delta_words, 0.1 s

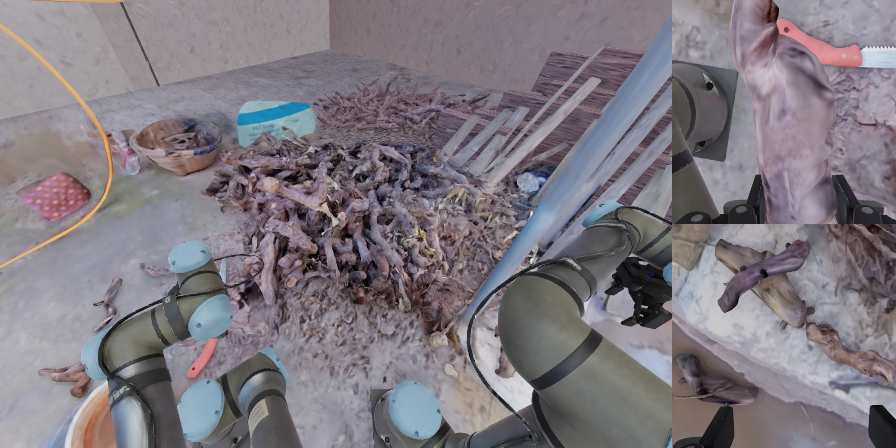R 770 655 323, 0 100 0, 26 0 97, 87. L -318 723 307, -8 100 -3, -18 1 98, 46. Camera 1073, 0 71 70, 100 0 0

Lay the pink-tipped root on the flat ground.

R right 0 L right 78 down 17 near 19 tipaway 1 ccw 6 tipright 2 close 40
